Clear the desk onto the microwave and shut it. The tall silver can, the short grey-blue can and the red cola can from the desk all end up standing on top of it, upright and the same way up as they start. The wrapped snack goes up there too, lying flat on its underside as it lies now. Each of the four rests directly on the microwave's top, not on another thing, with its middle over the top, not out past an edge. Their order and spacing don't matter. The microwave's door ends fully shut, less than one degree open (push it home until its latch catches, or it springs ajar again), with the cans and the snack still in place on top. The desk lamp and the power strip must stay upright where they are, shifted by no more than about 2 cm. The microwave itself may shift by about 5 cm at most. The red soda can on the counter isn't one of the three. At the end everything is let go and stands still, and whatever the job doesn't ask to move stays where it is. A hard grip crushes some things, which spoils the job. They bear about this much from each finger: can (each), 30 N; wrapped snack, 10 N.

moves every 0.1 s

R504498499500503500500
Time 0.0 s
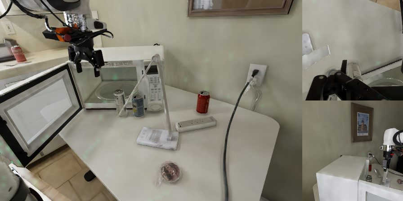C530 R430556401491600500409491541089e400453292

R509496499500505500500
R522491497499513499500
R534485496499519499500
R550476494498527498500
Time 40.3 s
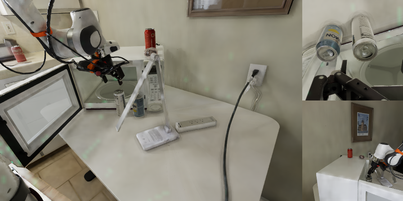C530 R445581435512595528408500540089e414457323

hold
hold
hold
hold
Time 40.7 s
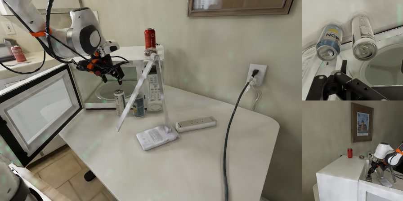C530 R445580435512595528408500540089e414457323

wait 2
R502506501
R503512502
R506527506500501499500
R509542512
R509551515
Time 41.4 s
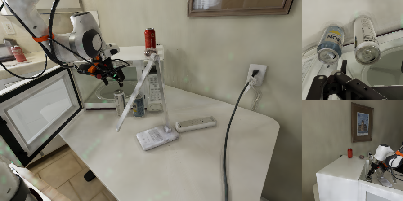C530 R446586435514595528408502540089e415458326

R509555517
R509548519
R508539521
R507530521
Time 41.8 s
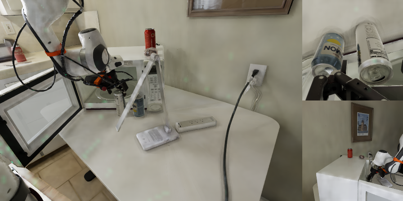C530 R448598436513595528409501541089e420462335

R505524520
R504518517
R504515515
R504511513501500500468
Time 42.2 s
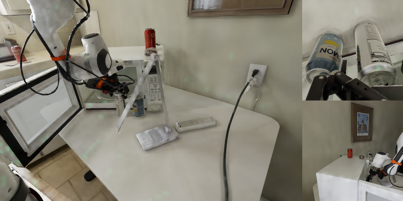C530 R448603438513595528409500541087e422465339

R504508512501500500468
R504506511501500500471
R504506510500500499482
R504506509500500499492
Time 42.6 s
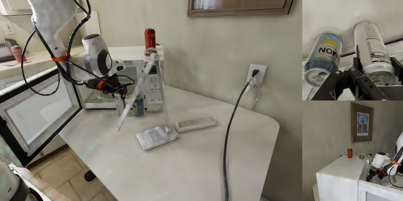C530 R448603439513595528409500540056e422465340

R504506509
R503506508
R502506505
R500506502
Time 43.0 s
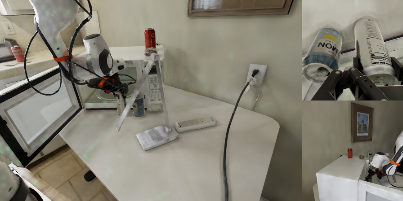C530 R449603441514595529408501540056e422466341

R499507499
R499507497
R498507496
R498502496
R498498496
R499484495
R499470495499502501500
